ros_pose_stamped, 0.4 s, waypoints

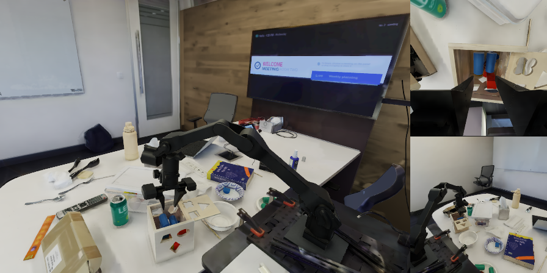R 423 241 165, -3 9 -100, -27 -96 -8, 39. Camera -87 566 659, 67 -65 -35, -68 -73 4
pose: {position: {x: 0.4225, y: 0.2415, z: 0.1649}, orientation: {x: -0.989, y: 0.137, z: 0.021, w: 0.043}}
gripper: {position: 0.0392}

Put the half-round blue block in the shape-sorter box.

pose: {position: {x: 0.4357, y: 0.0949, z: 0.1672}, orientation: {x: -0.999, y: -0.007, z: -0.010, w: 0.046}}
gripper: {position: 0.0445}
